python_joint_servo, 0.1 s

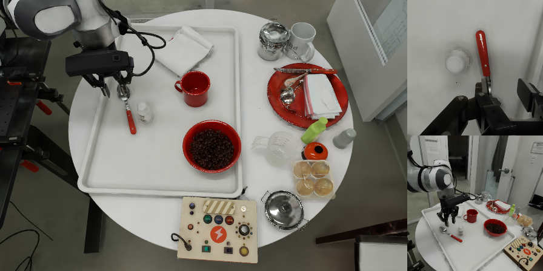R joints 9 24 -6 -145 -35 165 -57, 423 27 124, -1 -18 -98, -100 -8 2, 37. Camera 643 -440 741, 2 45 -89, 100 -7 -1
arm.servo_j([0.164, 0.413, -0.099, -2.534, -0.603, 2.873, -0.990])
arm.gripper.move(0.037)

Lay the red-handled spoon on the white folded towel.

arm.servo_j([0.210, 0.479, -0.160, -2.507, -0.699, 2.943, -0.985])
arm.gripper.move(0.038)
